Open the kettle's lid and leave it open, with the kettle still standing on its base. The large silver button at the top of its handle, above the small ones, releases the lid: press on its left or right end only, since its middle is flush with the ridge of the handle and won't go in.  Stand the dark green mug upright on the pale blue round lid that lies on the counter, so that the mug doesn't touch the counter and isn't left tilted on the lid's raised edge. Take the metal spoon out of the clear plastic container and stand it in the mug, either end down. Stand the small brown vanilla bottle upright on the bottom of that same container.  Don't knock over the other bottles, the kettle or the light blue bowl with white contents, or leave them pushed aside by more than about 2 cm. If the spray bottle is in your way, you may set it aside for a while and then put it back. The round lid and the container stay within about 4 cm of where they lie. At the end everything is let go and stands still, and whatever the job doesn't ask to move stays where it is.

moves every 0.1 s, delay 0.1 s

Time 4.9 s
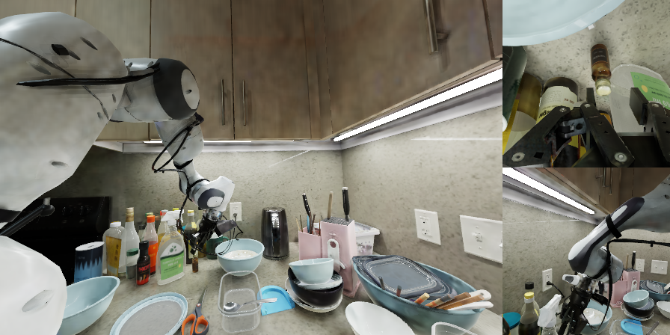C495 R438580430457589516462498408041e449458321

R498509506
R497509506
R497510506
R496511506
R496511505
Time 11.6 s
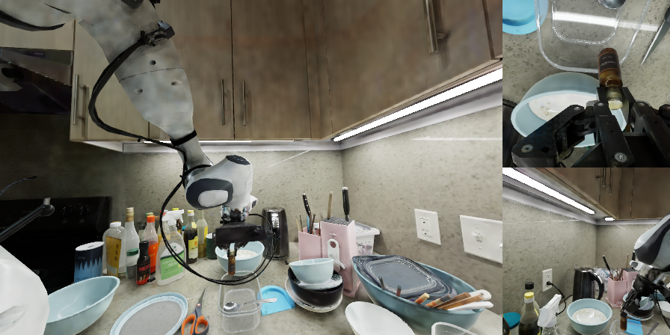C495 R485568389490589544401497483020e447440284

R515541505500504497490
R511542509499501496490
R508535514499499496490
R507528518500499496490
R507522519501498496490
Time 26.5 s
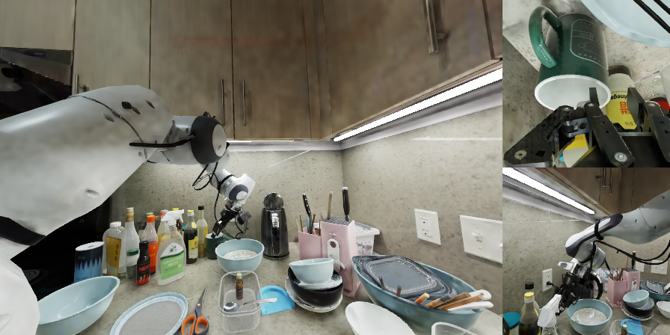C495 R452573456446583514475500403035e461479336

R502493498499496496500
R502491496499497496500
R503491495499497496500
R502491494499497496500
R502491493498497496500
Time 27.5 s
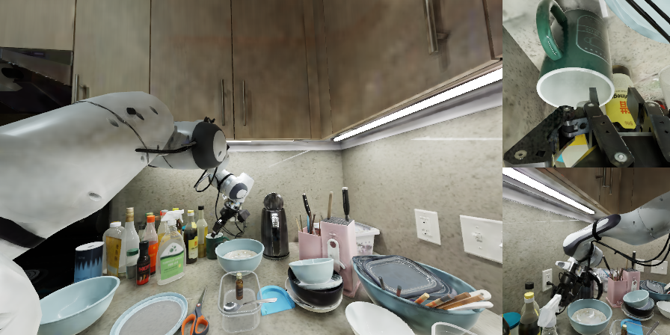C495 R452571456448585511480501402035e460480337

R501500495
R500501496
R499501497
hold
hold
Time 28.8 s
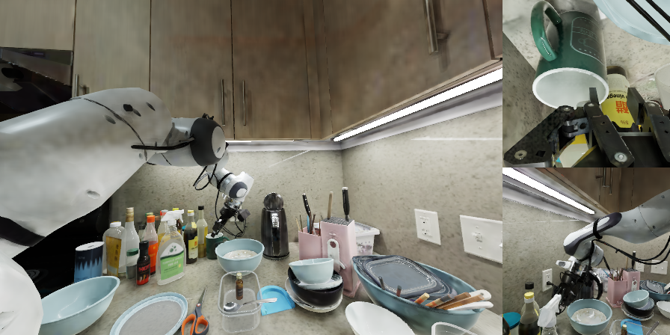C495 R453571455449585511479500402035e460479336

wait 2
R498502501
R496505501
R495507502
R494508502
R494509503
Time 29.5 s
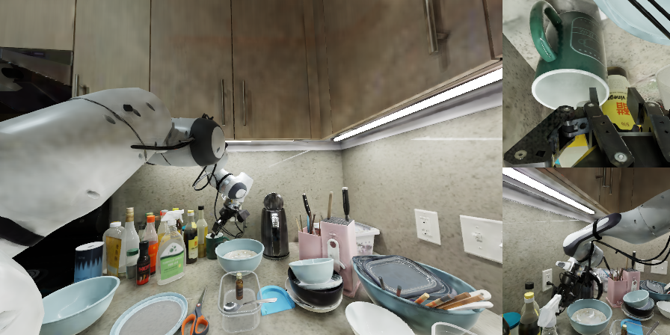C495 R452572455449585511479500402035e459479337

R494510503
R494511504
R494511504
R496509505
R495510505
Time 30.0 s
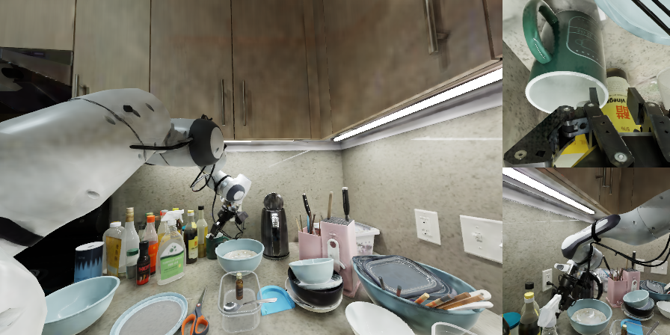C495 R450575455450586511479500402035e459479337

R495510506
R494511506
R493512506
R493511506
R493511506
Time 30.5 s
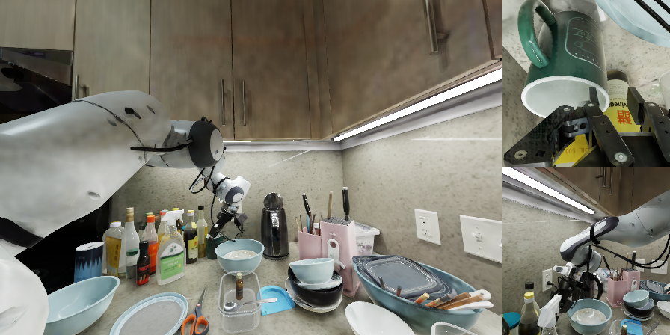C495 R449577455450586511479500402035e458480338

R493511506
R494509506
R495507506
R496505506
R497504505
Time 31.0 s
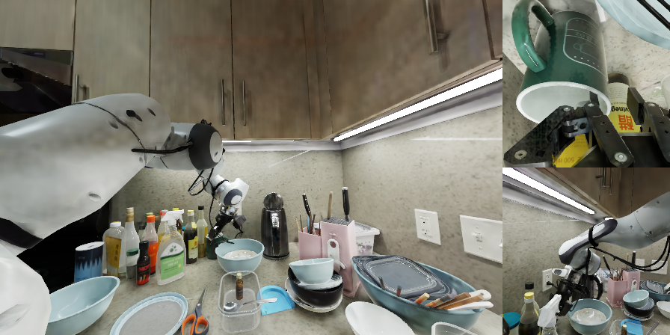C495 R448579455450586510479500402035e458481338

R497503505
R497503505
R497503505
R498501505
R500500505
R501498504
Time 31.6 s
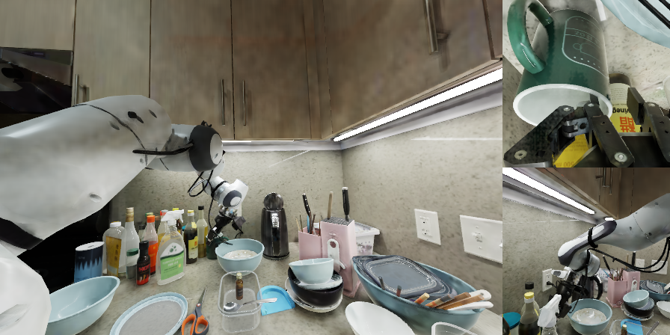C495 R447581456449586511478499402035e458482339

R501498503
R501498502
hold
hold
R498500498
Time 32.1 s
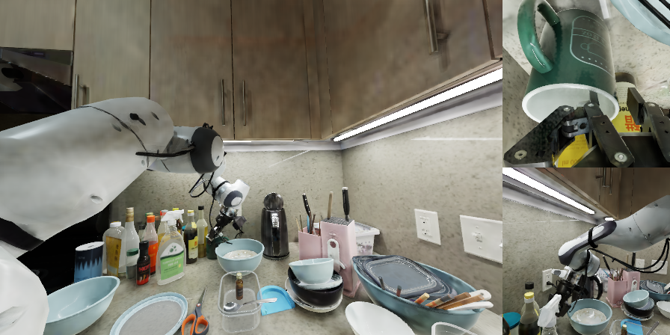C495 R447580457449585512478500403035e458483339

R499500497
R499500497
R500500498
hold
hold
hold
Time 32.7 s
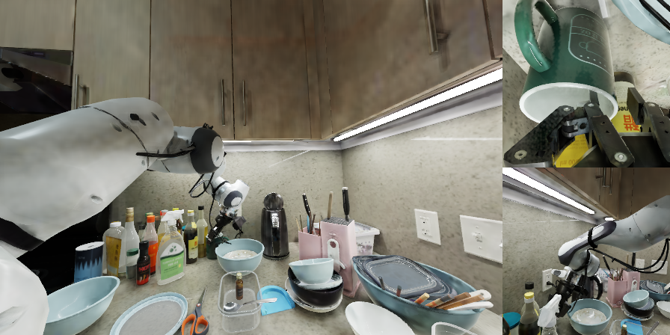C495 R447580457448585511479500402035e458483339

hold
R501500499500500500465
R501500499500500500465
R501500499500500500467
R500500500499500500477
R500500500499500500486
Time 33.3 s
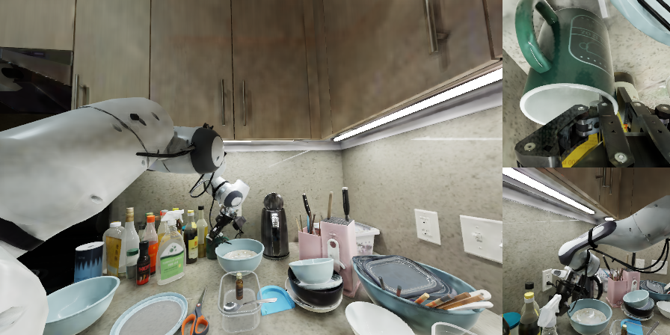C495 R447580457448585511479500402009e459483339

R500500500500501500491
R500500500500501499491
R500500500500501499491
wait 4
R504494498
R508487497
R511475492501500500491
R513463487502500501491
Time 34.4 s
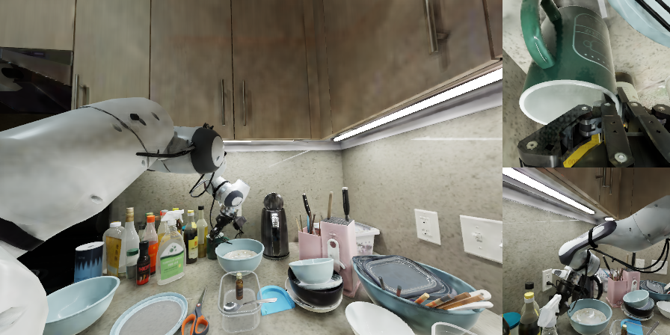C495 R448580456449585511478500402009e459481338

R509450479505499502491
R504441471507498503491
R498438462508497504491
R494438456509496504491
R489445447507496503491
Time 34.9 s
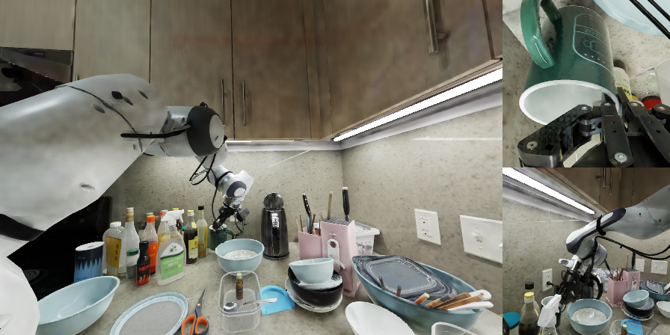C495 R452566452447583516478505403009e459472332

R486453441506497502491
R483464433504498501491
R481471428502499499491
R478479422500500498491
R477484419499500497491
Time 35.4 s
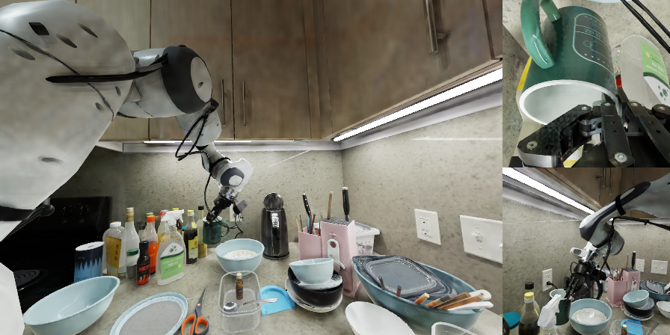C495 R447553432444581517479506402009e455454314

R476489420499500497491
R477492422499500496491
R478495424500500496491
R479497426500500496491
R478501424501500497491
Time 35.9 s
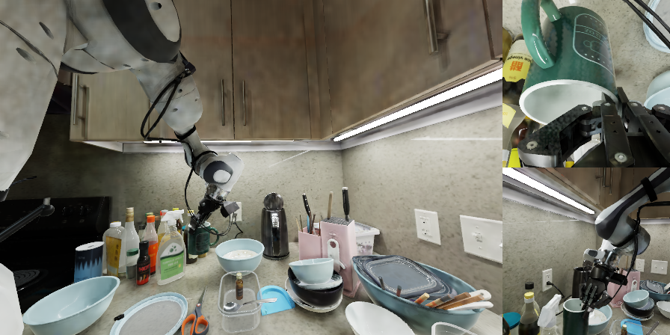C495 R440553409446583512479500402009e448444298

R477504422502500497491
R475508421503500496491
R474511420503500496491
R474513421504499496491
R475515422505499496491
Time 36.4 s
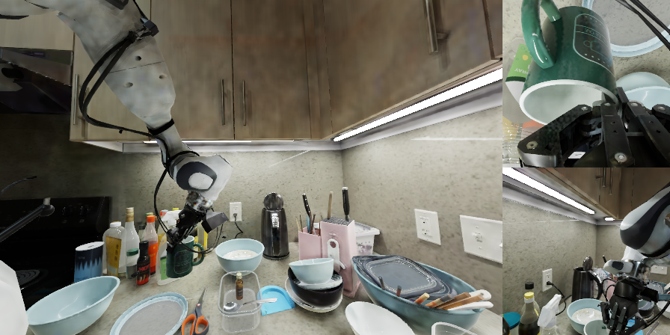C495 R431560382446584510477497403009e441439280

R480519432506499496491
R483523442506499496491
R490526463506499496491
R495527481505498497491
R499523495504498497491
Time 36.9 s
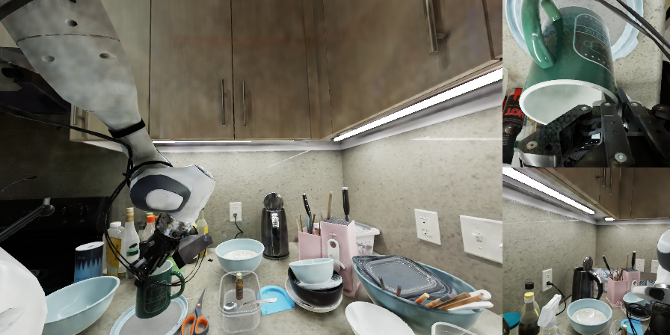C495 R423572358448585512476499403009e436438266

R500519503504498498491
R499517506504497498491
R498516507503497499491
R497510507503497499491
R497504508503497499491
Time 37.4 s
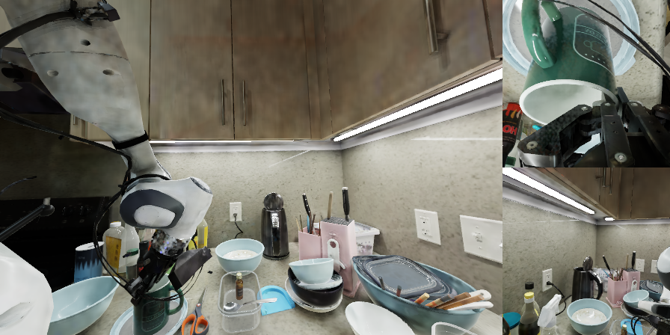C495 R424579357448585513476500403009e437438271

R498501508503497498491
R498501507503497498491
R498501507502497498491
R498501506502497499491
R498500506502498499491
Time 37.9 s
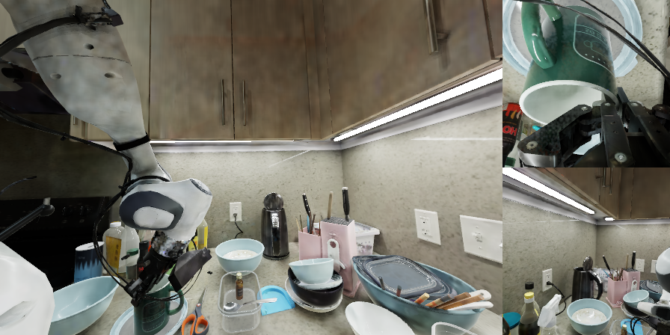C495 R424579358449585513477501403009e437438272

R498500505
R499500503
hold
hold
hold
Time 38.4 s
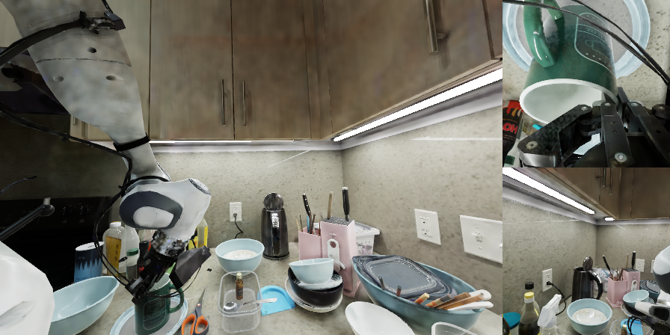C495 R423579359449585514478503402009e437438273

hold
R500500499500500500531
R500500499500500500531
R500500499500500500531
R500500499499500500522
R500500499499500500513
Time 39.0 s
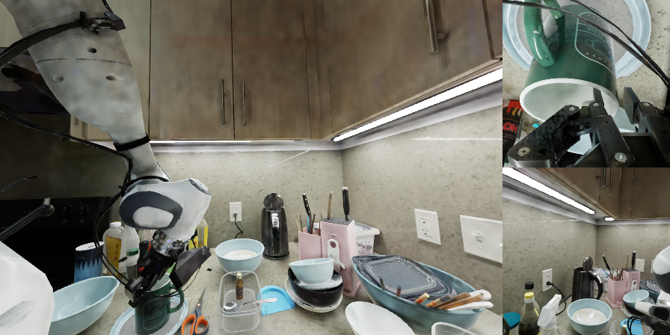C495 R423579359449585514478503402032e437438273

hold
hold
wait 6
R502493498
R504487498
R507477497
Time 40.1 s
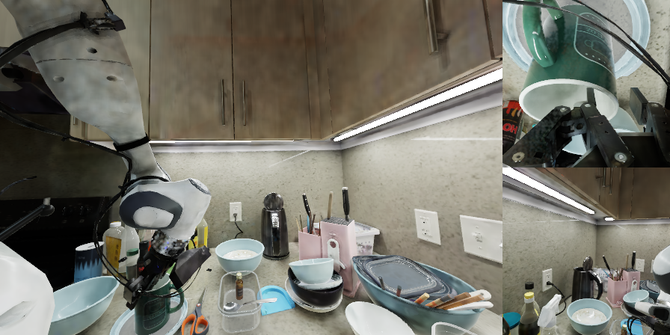C495 R423579359449585513479502402040e437438272

R509468497
R517461496
R524458495501502500500
R543466495501504498500
R558475495500506497500
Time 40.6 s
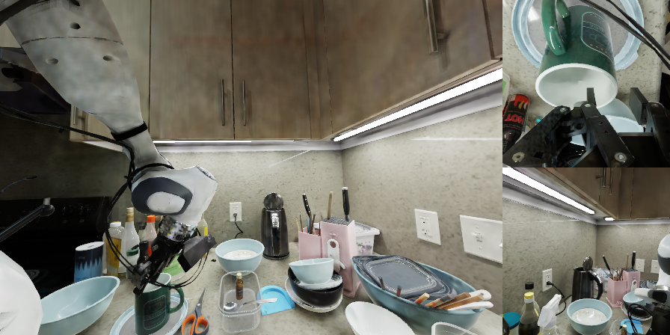C495 R430569360451586512478501402040e435438266

R570485496499507496508
R576491497498507496508
R577496498497507495510
R577500500497507495500
R577505501496507496506
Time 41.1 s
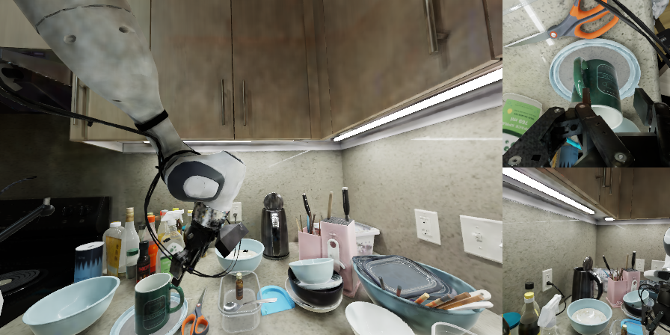C495 R459566359460590516469503405052e437439265

R578509502496507496500
R579513503495506495505
R580516503495506494500
R579518504495506494505
R577519504496506494500
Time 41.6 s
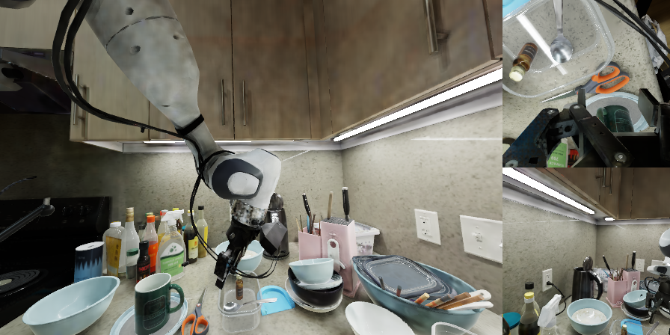C495 R488569358468594515460501408058e445439275

R570518504496506494505
R563517504496505494500
R551514504497504495500
R541512504498503496500
R530509502498502497500
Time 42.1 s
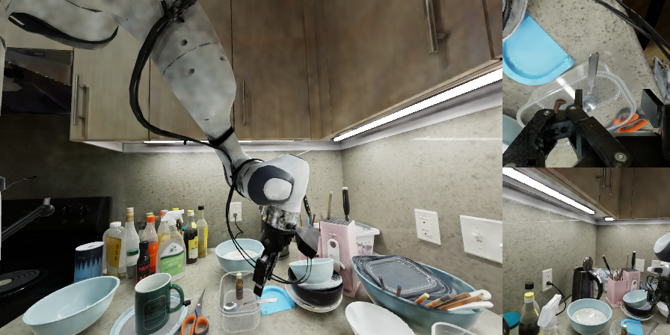C495 R509574359475596513455500411063e455441284

R522506501498502498500
R514504500
R509502500
R506501499
R505501498
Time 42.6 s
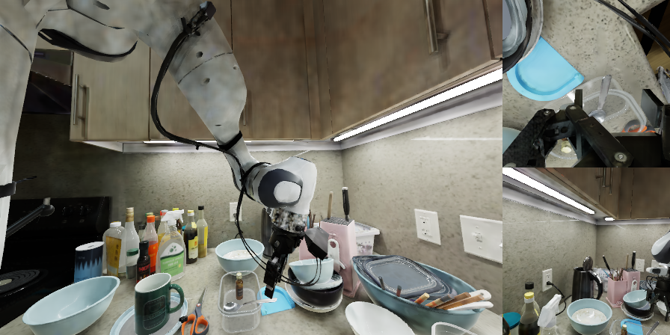C495 R514576359477597512453499412063e458442287

R504500498
R504501498
R502501499
hold
hold
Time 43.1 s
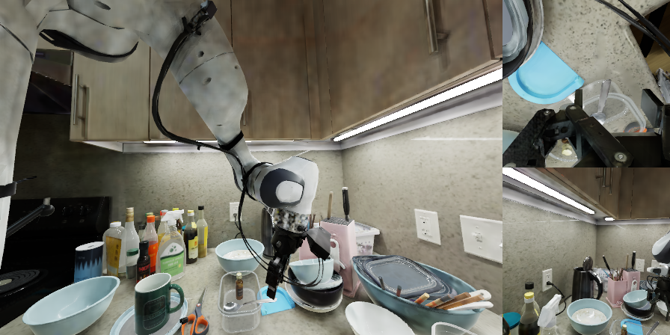C495 R515576358477597511453499412063e458442287

hold
hold
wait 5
R499502501
R498505501
R498508501
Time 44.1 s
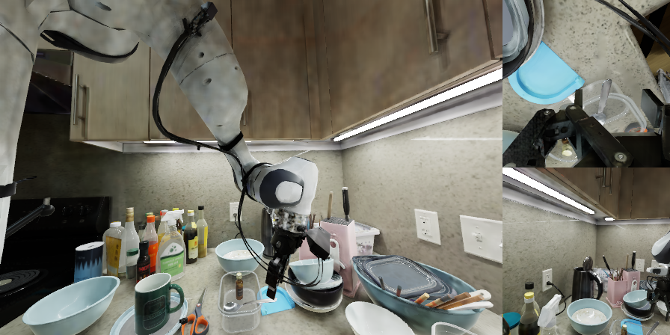C495 R515576359477597511453499412063e458443288

R497510501501500500490
R496511501501500500490
R495511502501500500492
R494510502
R493510502
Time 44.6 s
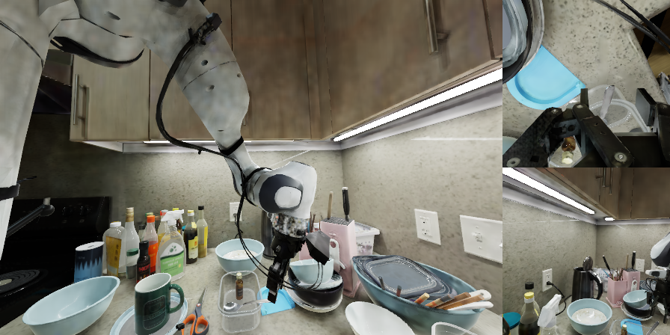C495 R515580359478597510453499412053e459443290

R493508501
R493508501502501501494
R492509502502501502494
R491509502502501502495
R491510503
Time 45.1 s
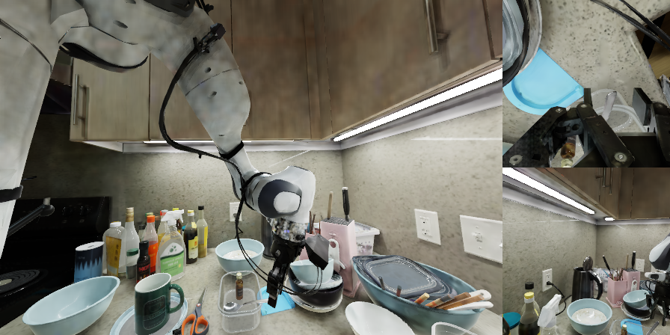C495 R515582359479597510453498412047e461444292

R491510503
R491510503503500501500
R491510503503500501500
R491508503503500501500
R492505502503500501500
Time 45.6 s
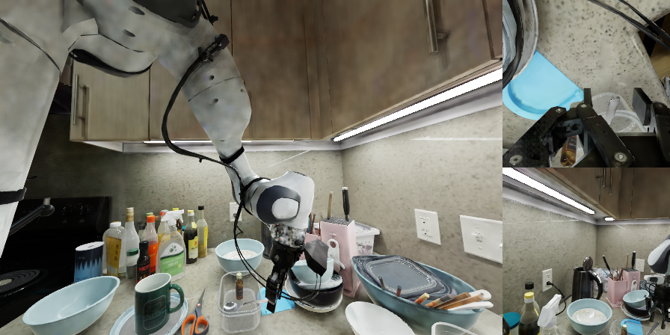C495 R514586360479597509452498412047e462445293

R492503502503499502500
R493501501503499502500
R493500501503499502500
R493500501503499502500
R494500501
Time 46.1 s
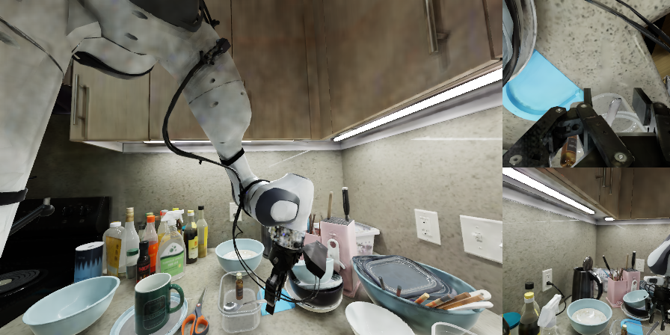C495 R513587360478597510453499412047e462445294

R496500499
R499499499
R500499498
R501498499
R500498499
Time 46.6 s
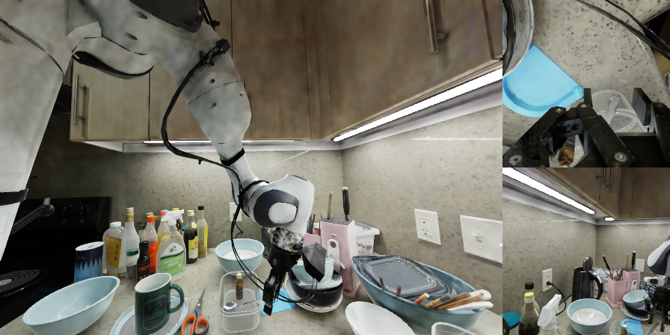C495 R512587360477597512453499412047e462445294

R500498500
R499498500
R499498500
R499498500
hold
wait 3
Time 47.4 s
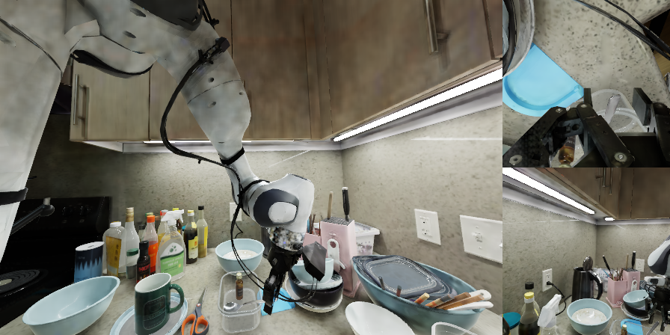C495 R512587360477597512453500412047e462445294

hold
hold
R500500500500500500460
R500499500500500500460
R500499500500500500460
R500498500500500500465
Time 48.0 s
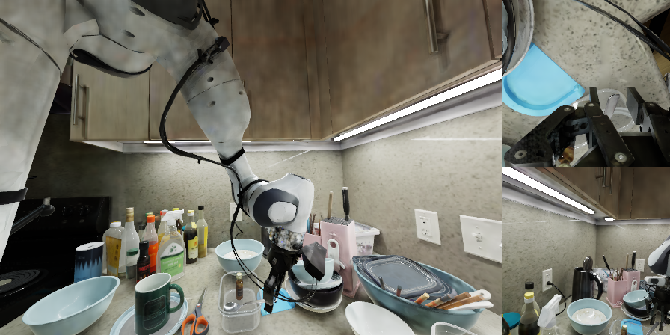C495 R512586360477597512453500412025e462445293

R500498500500500500475
R500499500500500500484
R501494499500500500489
R502488499500500500490
R504479499500500500490
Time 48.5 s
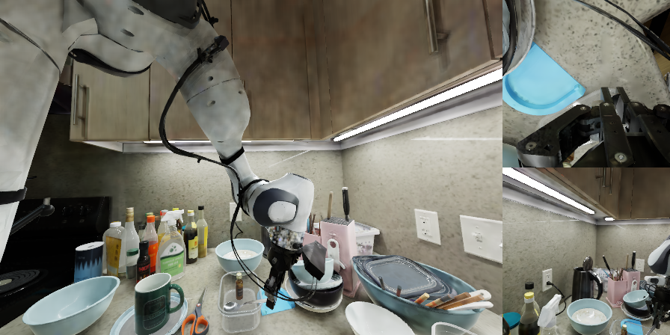C495 R512586361477597512453500412011e461445293

R505471498
R507461497
R509454495
R498448495496499499490
R486445496495497498490
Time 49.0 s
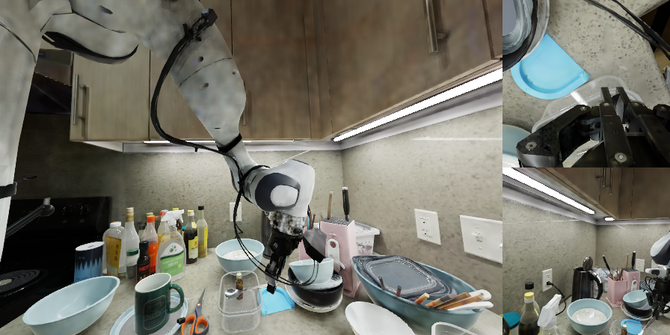C495 R513575361477596514454502411011e457442287

R465449496494495496490
R449453497494493495490
R437459496494492494490
R431462494494491493490
R431466492494491491490
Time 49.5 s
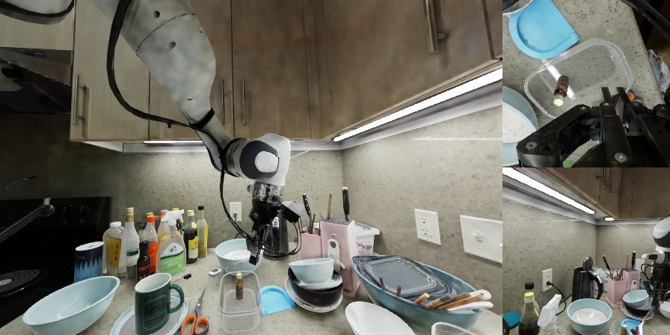C495 R496556363481598508463500407011e444439273

R431469491495491490490
R432476491495491488490
R432482491496491487490
R439492492496492486490
R445500494497494485490
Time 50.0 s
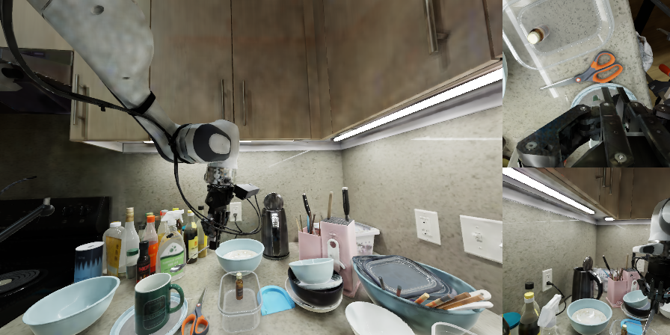C495 R468548363492600502476500403010e431439260

R457508496496497485490
R467514501497499484490
R475518505497500482490
R478521508497500480490
R478521510496501479490
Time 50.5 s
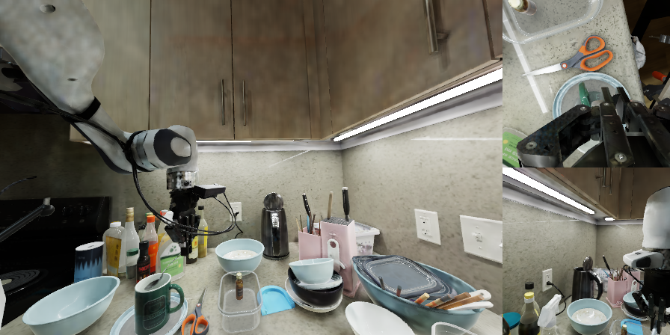C495 R454552361509600497479499402010e426441255

R477522512496501479490
R479520514497501481490
R481518516497501483490
R485515518498501488490
R488513519499501491490
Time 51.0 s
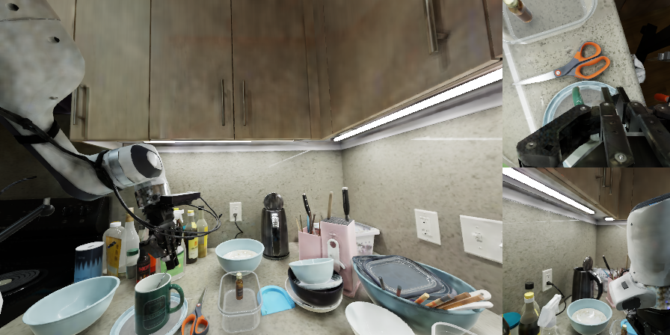C495 R445561361536593492479500402010e423441261

R493508518499501495490
R496504516
R497500515
R498498514
R498497513
